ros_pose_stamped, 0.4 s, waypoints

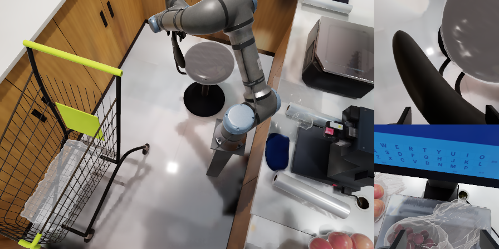R 380 -385 411, 48 1 -88, 1 -100 0, 87. L -427 902 -34, 0 0 -100, 94 -34 0, 88. Camera -113 -96 1048, -9 39 -92, 97 23 0
right_pose: {position: {x: 0.3797, y: -0.3850, z: 0.4114}, orientation: {x: -0.969, y: -0.006, z: -0.248, w: 0.001}}
right_gripper: {position: 0.0871}
left_pose: {position: {x: -0.4266, y: 0.9023, z: -0.0343}, orientation: {x: -0.820, y: -0.573, z: 0.000, w: 0.001}}
left_gripper: {position: 0.0876}

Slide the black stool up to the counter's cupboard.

right_gripper: {position: 0.0872}
left_pose: {position: {x: -0.4248, y: 0.9021, z: -0.0319}, orientation: {x: -0.817, y: -0.576, z: 0.000, w: 0.001}}
left_gripper: {position: 0.0875}
